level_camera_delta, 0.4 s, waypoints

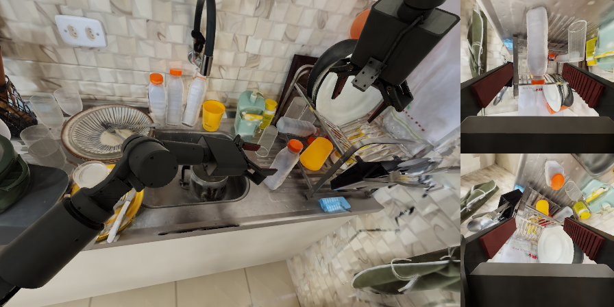R 331 214 390, 37 87 33, -67 0 74, 84. L 199 428 387, 84 38 40, -43 0 90, 84. Camera 721, 15 73 67, 98 -21 0

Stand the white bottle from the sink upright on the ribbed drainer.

R500500500500500500501 L482488493500500500501
